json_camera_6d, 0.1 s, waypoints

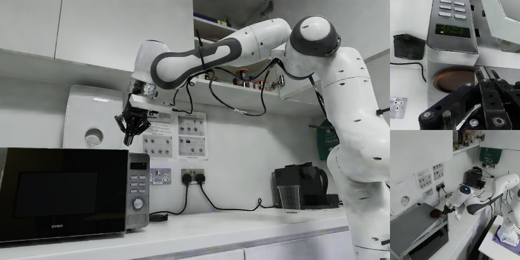R -229 41 785, -31 94 18, -78 -14 -61, 0. Camera 119, -4 -97 26
{"arm": {"position": [-0.229, 0.041, 0.785], "rotation": [0.551, 0.324, -0.769, -0.776, -0.138, -0.615], "gripper": 0.000}}

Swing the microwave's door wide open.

{"arm": {"position": [-0.249, 0.045, 0.765], "rotation": [0.544, 0.266, -0.796, -0.797, -0.132, -0.589], "gripper": 0.000}}
